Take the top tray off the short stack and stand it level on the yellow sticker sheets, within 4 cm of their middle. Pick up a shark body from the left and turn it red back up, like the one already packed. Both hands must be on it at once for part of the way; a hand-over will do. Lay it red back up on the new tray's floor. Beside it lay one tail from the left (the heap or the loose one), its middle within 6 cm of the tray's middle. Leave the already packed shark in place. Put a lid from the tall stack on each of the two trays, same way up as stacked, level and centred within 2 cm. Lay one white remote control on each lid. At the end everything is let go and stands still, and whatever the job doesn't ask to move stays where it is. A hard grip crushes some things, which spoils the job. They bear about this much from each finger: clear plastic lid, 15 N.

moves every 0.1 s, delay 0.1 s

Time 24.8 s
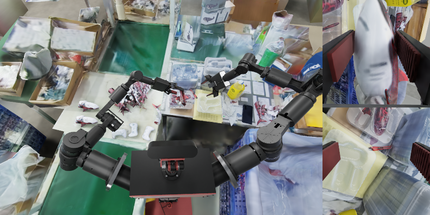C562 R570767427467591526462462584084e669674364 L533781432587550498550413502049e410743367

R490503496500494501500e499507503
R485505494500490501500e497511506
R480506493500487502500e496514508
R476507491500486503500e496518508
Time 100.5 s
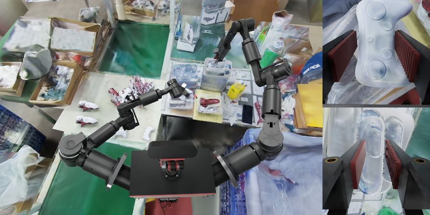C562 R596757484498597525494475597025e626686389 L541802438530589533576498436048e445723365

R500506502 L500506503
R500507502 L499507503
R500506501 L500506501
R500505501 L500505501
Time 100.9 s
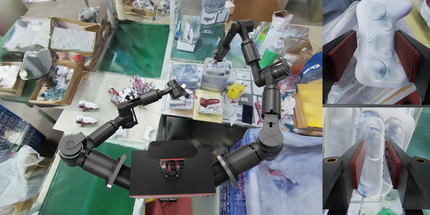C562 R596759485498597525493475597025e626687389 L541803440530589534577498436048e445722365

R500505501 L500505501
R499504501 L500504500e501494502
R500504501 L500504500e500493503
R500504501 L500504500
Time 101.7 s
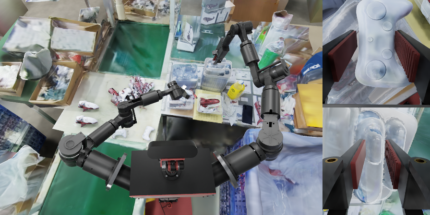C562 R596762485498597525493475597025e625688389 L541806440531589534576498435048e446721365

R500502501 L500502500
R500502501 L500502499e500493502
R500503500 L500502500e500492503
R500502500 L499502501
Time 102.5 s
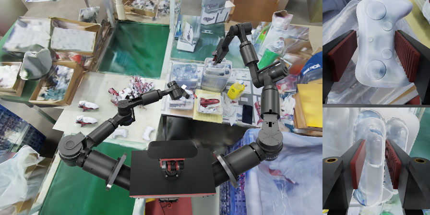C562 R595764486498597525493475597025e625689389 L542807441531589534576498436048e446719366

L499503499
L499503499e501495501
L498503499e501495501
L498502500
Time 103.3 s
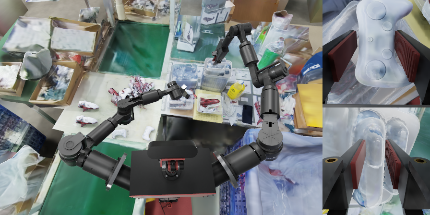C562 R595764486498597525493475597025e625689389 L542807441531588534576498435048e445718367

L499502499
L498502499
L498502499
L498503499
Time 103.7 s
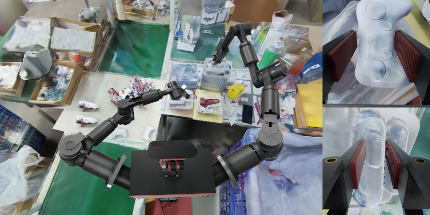C562 R595764486498597525493475597025e625689389 L542807441531588534576498435048e445718367

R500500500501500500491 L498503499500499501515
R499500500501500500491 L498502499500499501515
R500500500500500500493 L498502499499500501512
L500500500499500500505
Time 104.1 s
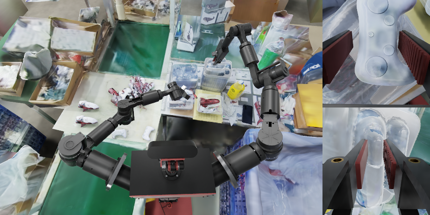C562 R596765486498597525493475597020e625689389 L540808440530589534577499436060e446718366

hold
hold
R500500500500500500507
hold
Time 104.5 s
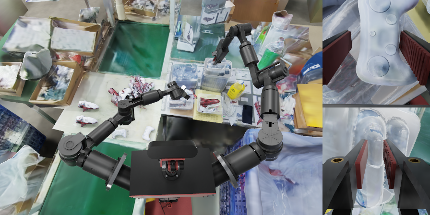C562 R596765486498597525493475597020e625689389 L541808440530589534577498436060e445718367

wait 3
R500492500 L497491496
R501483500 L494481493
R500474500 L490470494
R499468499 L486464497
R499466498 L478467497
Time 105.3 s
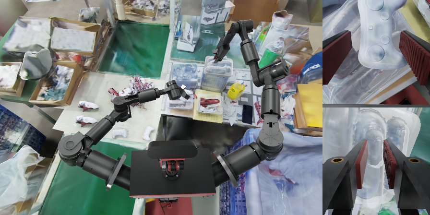C562 R596756486498597525493475597020e624685389 L538798436530590533577498436060e437715372

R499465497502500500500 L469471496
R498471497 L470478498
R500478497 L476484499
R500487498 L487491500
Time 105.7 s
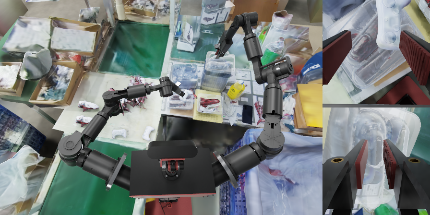C562 R595744484498596526493474596020e624680389 L527788434530589533577498436060e425713378

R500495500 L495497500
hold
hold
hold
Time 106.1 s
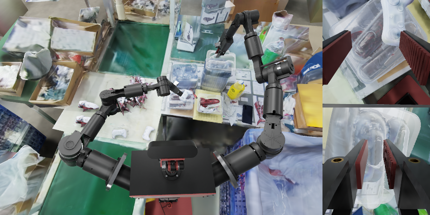C562 R595743484498596527493473596020e624679389 L526787435530589533577498436060e420713379

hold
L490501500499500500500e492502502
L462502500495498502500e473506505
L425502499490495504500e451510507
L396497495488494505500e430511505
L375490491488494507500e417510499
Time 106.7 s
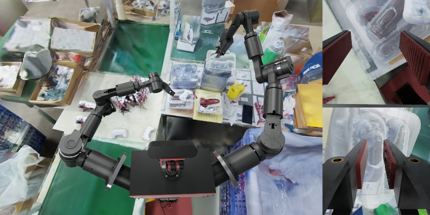C562 R595743484498596527493473596020e624679389 L499787432524594524580494440060e404715379

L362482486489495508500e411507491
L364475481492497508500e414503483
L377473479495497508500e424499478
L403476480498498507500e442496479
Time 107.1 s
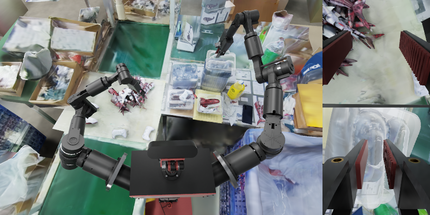C562 R595743484498596527493473596020e624679389 L445778423512599512583497445060e374717375

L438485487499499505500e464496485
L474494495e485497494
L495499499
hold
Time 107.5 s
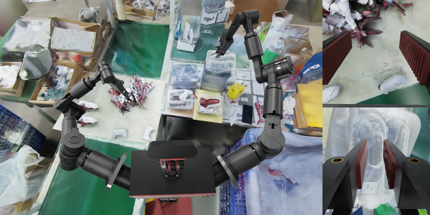C562 R595743484498596527493473596020e624679389 L429774419508599511584499446060e361716370

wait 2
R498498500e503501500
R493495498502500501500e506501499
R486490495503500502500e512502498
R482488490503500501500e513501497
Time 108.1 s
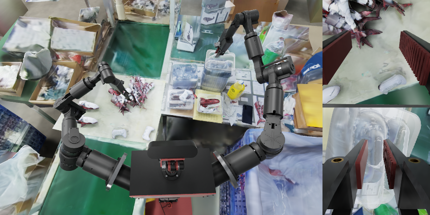C562 R592740483497596529494471596019e627679388 L429774419508599511584499445060e361716370

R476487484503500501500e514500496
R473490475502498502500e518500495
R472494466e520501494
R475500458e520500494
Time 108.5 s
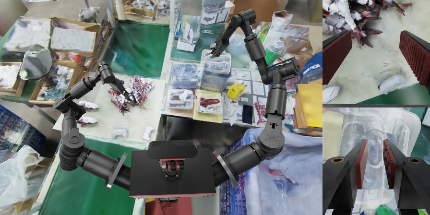C562 R582736473494595532496468595019e633679387 L429774419508599511584499445060e361716370

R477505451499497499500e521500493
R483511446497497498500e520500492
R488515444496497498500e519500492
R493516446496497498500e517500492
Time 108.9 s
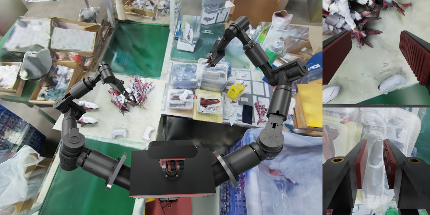C562 R574739451495596528493471596019e641679384 L429774419508599511584499445060e361716370

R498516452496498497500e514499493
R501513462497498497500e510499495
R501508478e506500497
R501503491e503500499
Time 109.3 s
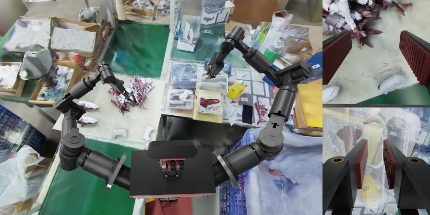C562 R574745436497597525490475596019e645679382 L429774419508599511584499445060e361716370

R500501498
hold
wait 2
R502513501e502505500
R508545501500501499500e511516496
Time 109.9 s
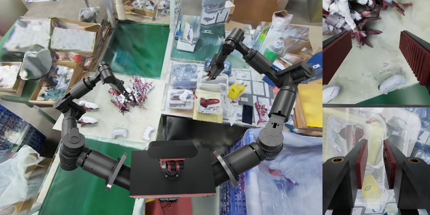C562 R574747436497597524490476596019e648681381 L429774419508599511584499445060e361716370

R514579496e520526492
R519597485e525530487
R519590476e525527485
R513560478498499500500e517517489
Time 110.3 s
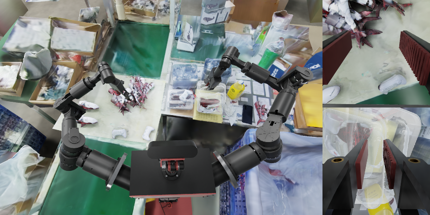C562 R580781431498597524491476597019e654689379 L429774419508599511584499445060e361716370

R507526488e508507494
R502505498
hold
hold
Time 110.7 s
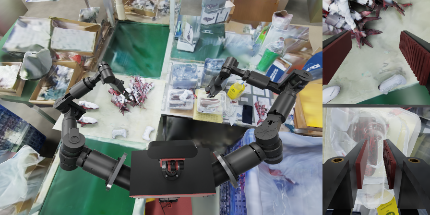C562 R582788428498597523491477597019e657694377 L429774419508599511584499445060e361716370

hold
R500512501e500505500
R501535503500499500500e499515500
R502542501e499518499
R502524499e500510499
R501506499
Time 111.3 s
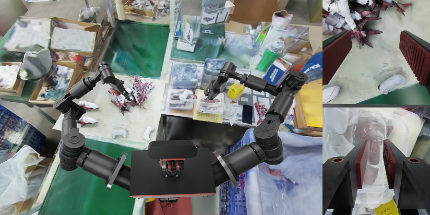C562 R582799429498597523490477597019e657697377 L429774419508599511584499445060e361716370

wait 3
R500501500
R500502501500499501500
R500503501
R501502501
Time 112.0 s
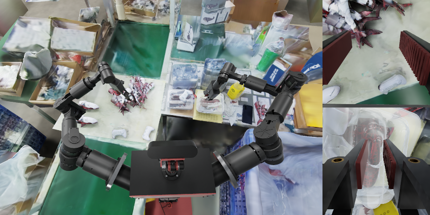C562 R581799430496597523489476596019e657698376 L429774419508599511584499445060e361716370

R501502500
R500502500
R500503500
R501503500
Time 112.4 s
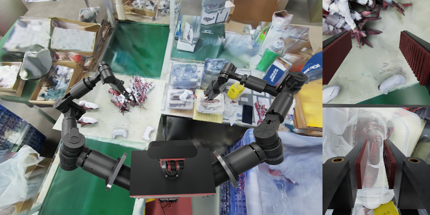C562 R581800430496597523489476597019e657698376 L429774419508599511584499445060e361716370

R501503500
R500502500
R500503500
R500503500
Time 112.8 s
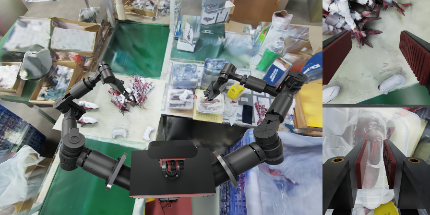C562 R581801430496597523489476597019e657698376 L429774419508599511584499445060e361716370

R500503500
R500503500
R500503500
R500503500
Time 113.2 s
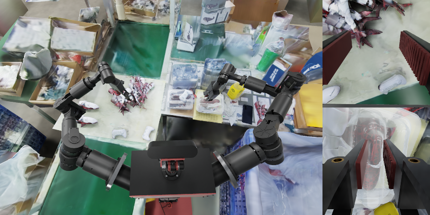C562 R581802430496597523489477597019e657699376 L429774419508599511584499445060e361716370

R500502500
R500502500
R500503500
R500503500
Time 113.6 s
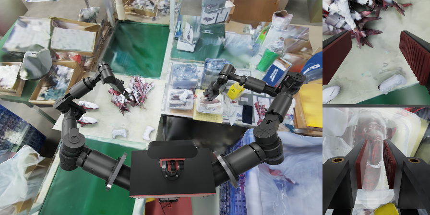C562 R581803430496597523489477597019e657699376 L429774419508599511584499445060e361716370

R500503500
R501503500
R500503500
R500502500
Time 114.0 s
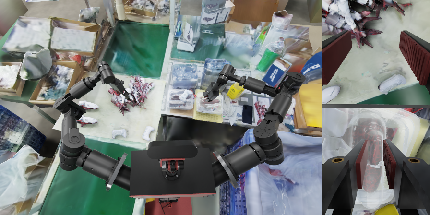C562 R581804430496597523489477597019e656700376 L429774419508599511584499445060e361716370

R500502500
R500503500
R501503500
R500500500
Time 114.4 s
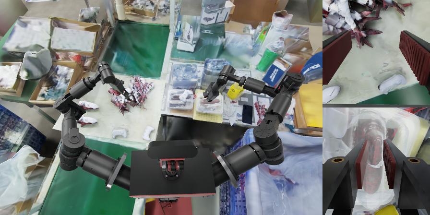C562 R581805430496597523489476597019e656700376 L429774419508599511584499445060e361716370

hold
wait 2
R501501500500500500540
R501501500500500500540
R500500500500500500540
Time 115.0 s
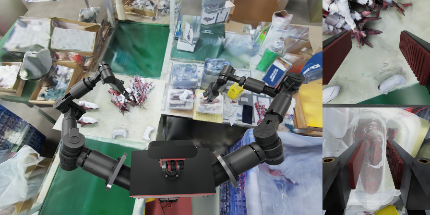C562 R581805430496597523489477597048e656700376 L429774419508599511584499445060e361716370

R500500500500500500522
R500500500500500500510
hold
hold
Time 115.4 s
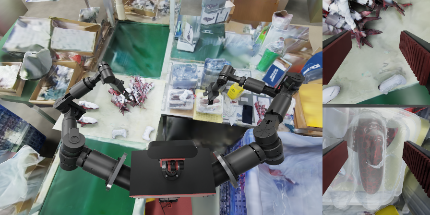C562 R581805430496597523489477597068e657700376 L429774419508599511584499445060e361716370

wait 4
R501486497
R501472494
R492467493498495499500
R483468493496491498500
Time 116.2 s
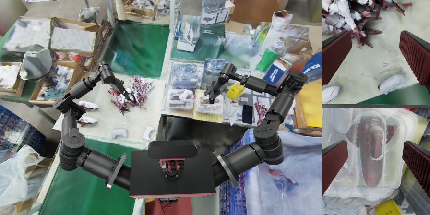C562 R582797428497598521486478597068e655697377 L429774419508599511584499445060e361716370

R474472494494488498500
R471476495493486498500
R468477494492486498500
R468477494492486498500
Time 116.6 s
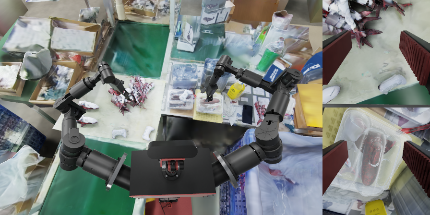C562 R571787425498599511465489593068e646696382 L429774419508599511584499445060e361716370

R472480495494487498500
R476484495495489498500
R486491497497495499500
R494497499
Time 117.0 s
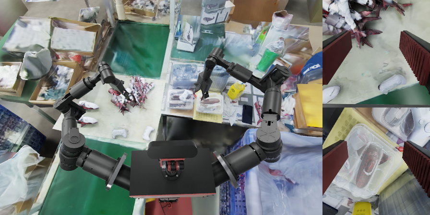C562 R562780423500600504451496587068e636696386 L429774419508599511584499445060e361716370

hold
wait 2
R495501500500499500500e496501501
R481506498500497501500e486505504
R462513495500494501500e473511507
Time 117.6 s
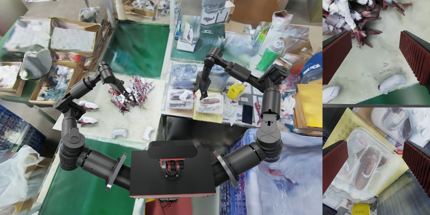C562 R559781422499600504451497587068e630697387 L429774419508599511584499445060e361716370

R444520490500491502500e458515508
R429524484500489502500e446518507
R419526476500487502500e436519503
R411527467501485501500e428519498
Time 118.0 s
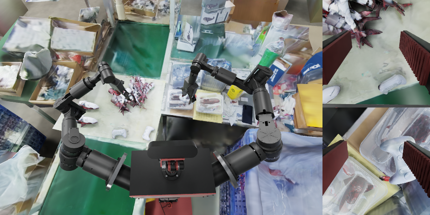C562 R533790416496600503438495579068e611703388 L429774419508599511584499445060e361716370

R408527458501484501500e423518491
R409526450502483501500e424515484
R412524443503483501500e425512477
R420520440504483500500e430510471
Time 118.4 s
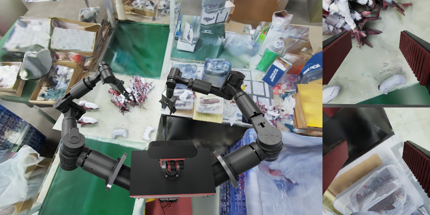C562 R497801396494600506422492562068e583710382 L429774419508599511584499445060e361716370

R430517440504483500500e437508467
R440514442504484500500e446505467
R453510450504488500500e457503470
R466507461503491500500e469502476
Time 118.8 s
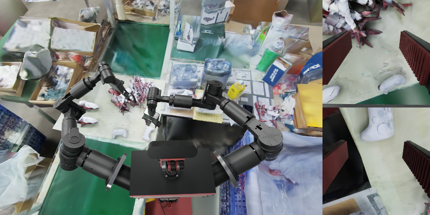C562 R472807373492599510411488543068e561712370 L429774419508599511584499445060e361716370

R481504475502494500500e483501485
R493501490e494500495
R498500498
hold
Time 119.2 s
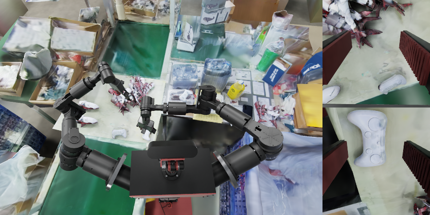C562 R468808367492599511409488539068e555712365 L429774419508599511584499445060e361716370

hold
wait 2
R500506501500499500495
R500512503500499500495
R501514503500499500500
